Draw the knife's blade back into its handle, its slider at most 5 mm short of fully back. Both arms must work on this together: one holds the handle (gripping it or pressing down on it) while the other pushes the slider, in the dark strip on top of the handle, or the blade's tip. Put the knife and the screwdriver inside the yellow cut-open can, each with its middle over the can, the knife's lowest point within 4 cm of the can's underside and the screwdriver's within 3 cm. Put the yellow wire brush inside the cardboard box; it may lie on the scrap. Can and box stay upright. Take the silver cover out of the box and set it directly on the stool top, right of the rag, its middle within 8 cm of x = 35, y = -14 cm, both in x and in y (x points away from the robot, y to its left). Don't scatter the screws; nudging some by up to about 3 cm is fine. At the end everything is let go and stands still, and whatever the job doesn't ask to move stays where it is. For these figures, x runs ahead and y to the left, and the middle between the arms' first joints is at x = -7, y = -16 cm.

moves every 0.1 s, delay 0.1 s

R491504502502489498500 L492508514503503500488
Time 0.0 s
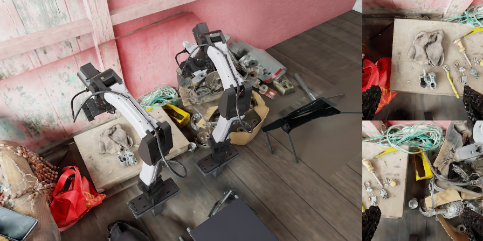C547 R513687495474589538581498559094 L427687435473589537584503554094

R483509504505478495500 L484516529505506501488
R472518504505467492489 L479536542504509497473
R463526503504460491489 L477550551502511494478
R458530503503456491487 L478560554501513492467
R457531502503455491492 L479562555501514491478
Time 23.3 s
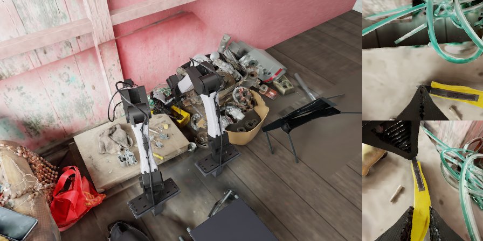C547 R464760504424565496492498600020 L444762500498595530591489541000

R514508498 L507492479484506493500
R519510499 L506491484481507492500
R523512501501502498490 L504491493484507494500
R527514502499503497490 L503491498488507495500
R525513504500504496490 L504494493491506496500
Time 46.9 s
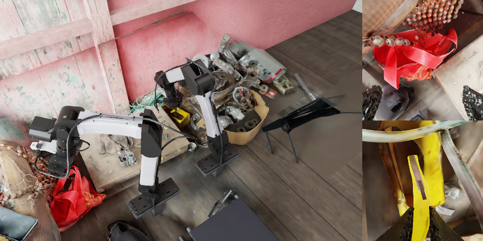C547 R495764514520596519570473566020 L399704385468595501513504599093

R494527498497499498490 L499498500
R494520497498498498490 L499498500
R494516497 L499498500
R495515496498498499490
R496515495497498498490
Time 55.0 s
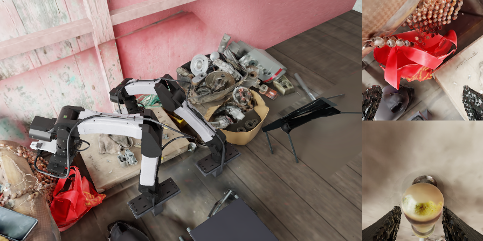C547 R450762479518598495534499594049 L399704385467594501513504599093

R500500500500500500460
R500500500500500500460
R500500500500500500470
R500500500500500500472
R500500500500500500472
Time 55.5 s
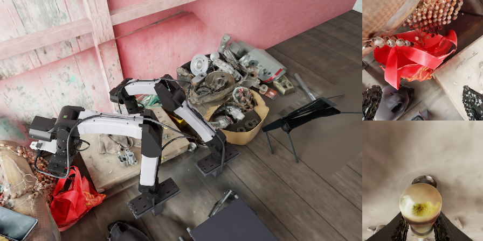C547 R450762479518598495534498594029 L399704385467594501513504599093

R500500500500500500472
R499486501501500502490
R497473501502500505490
R486453513508501514490
R475433525515502523490
R486420543524507530490
R501417557530512533490
R525433568532517531490
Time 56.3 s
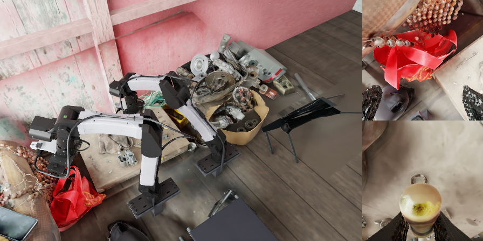C547 R448751483504600505535494593029 L399704385467594501513504599093

R535448580534521530490
R539461581534522528490
R538463580535521528490
R534465573534518527490
R533465568532516525490
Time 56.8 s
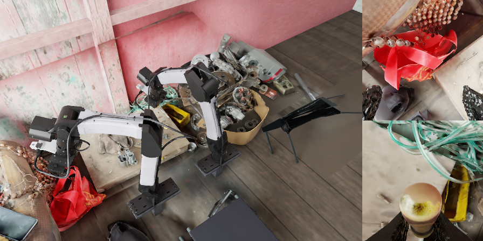C547 R470746504489593535561479577029 L399704385467594501513504599093

R525475559526511519490
R518484551521507514490
R509488540516503510490
R504490532513501508490
R497485526511500507490
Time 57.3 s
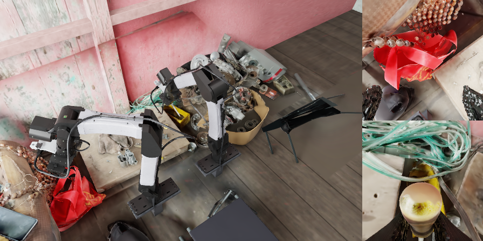C547 R484750517486586550574476563029 L399704385467594501513504599093

R493484521510499507490
R491483518509499506490
R492483517508499506490
R493483516508499505490
R493484516508499505490
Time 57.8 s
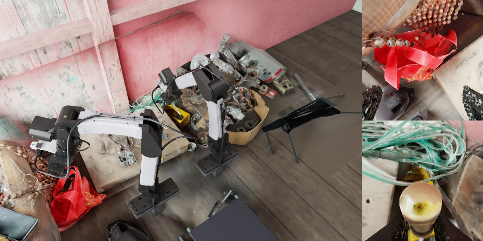C547 R485750519485584552574475562029 L399704385467594501513504599093

R493485514507499505490
R495487511505499504490
R496489507504499503490
R496492504502499503490
R496493502
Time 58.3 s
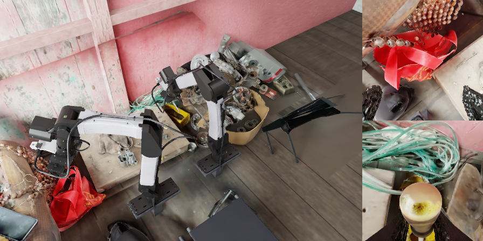C547 R484748523482581556575474561029 L399704385467594501513504599093

R497494501
R498494501
R499495501
R499495501
R499495501
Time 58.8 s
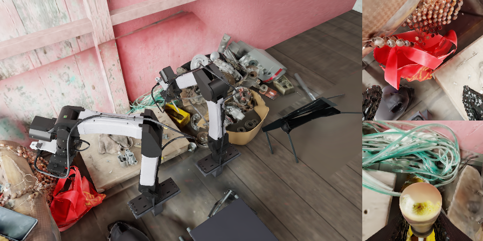C547 R483748523481580556575474561029 L399704385467594501513504599093

R499495501
R499495501
R499495501
R499496501
R499497501
R500498501
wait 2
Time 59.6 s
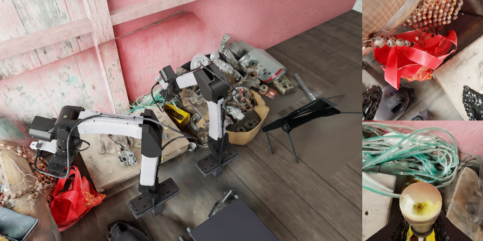C547 R483747523480580557575474561029 L399704385467594501513504599093

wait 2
R499508503503500502490
R497516506506500504490
R502532501504500503490
R509550492500500500490
R513557488497500497490
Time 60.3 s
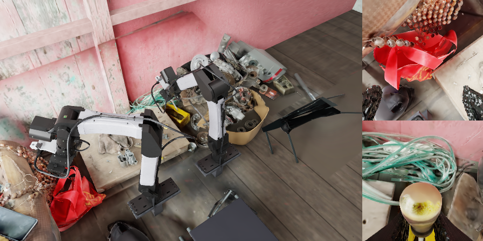C547 R482748525477575562576474559029 L399704385467594501513504599093

R513559487496500497490
R512552486496500496490
R511545486496500496490
R509534489496500497490
R507528491497500497490
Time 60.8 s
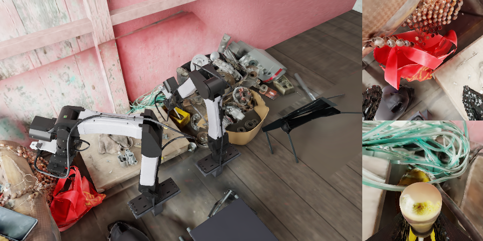C547 R486760522479577560576474560029 L399704385467594501513504599093

R506525491497499497490
R507525490496500497490
R508527489495499497490
R508527488495500496490
R508523489495500496490
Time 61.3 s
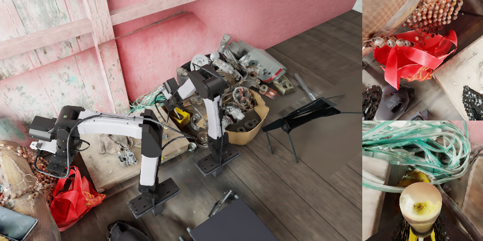C547 R486763522479577560576474560029 L399704385467594501513504599093

R504513494497500498490
R500503498
hold
hold
hold
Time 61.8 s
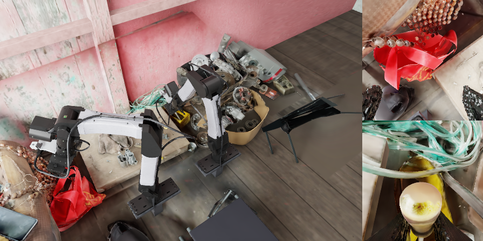C547 R488767520481580558575474560029 L399704385467594501513504599093

hold
R500500499500500500516
R500500500500500500516
R500500500500500500514
hold
hold
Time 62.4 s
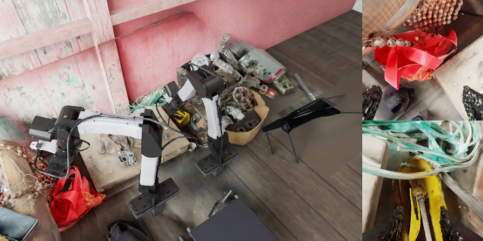C547 R487767520481579558576474560043 L399704385467594501513504599093

R501501498
R508495489495500496500
R516488479491500493500
R520466473491500493500
R520443473493499495500
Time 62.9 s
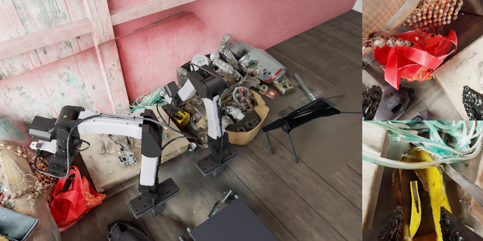C547 R490767517483582554575475561043 L399704385467594501513504599093

R517427472496497498500
R514424469496494499500
R522429468495491500500
R531435468494489501500
R551456469491490501510
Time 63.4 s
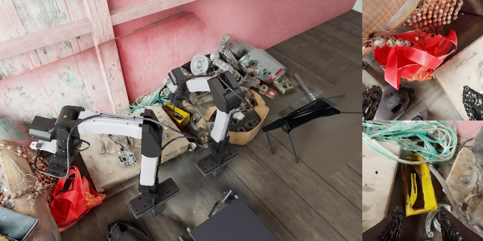C547 R495739509479582553572476565043 L399703385467594501513504599093

R563473469489490501510
R569488468487489500511
R568496466487488501506
R566498467487488501510
R564496470489488502507
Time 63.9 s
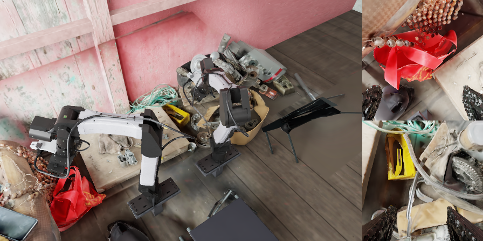C547 R522730504478586546573483567058 L399703385467594501513504599093

R563494477492489503509
R563492486495490503506
R560502492496491503506
R557509496497492502500
R548517498497493503500
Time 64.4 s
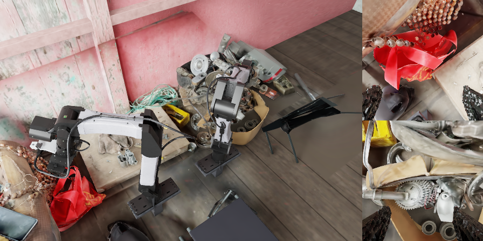C547 R559733500479590537574490566072 L399703385467594501513504599093

R543522501498494503500
R533523502499495504500
R528522504500496504500
R520514506502497503500
R515508506502498503500
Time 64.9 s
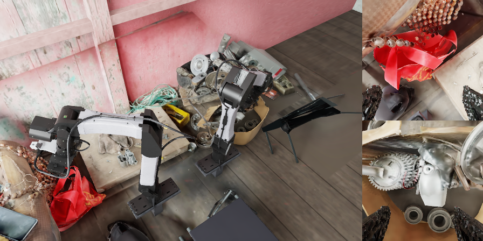C547 R576746499476592530574498567073 L399703385467594501513504599093

R507499506503498503500
R502494505503498503500
R499491505502498503500
R498491504502498503500
R497491503501499503500
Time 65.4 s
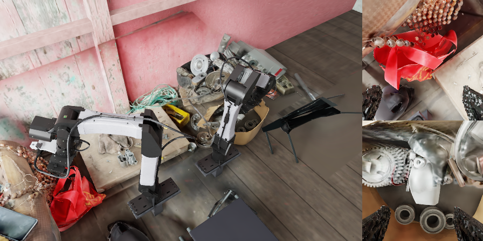C547 R580749500476592531573497568073 L399703385467594501513504599093

R496493501501499503500
R496494500500499504500
R495496498499500504500
R496498497499500503500
R496500496
